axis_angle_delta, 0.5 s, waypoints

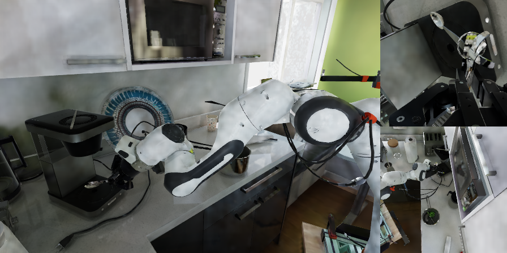R 838 123 122, 75 7 -65, -63 38 -68, 14. Camera 323 539 561, 40 -84 -36, -90 -43 0

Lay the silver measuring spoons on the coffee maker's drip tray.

position: 5.7 0.8 -3.4; rotation: -0.87 0.23 0.45 0.8; gripper: 0.0
